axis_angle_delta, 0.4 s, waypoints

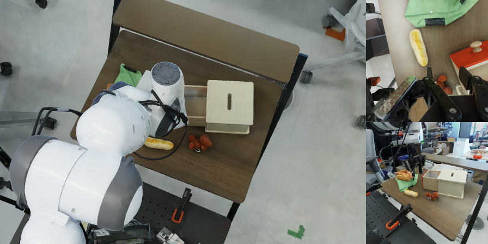R 532 29 131, -3 0 -100, 100 -1 -3, 50. Camera 173 -187 1412, 28 13 -95, 43 -90 0

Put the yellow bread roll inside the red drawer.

position: -5.1 1.4 -2.4; rotation: 0.02 -0.11 0.99 13.2; gripper: 5.0
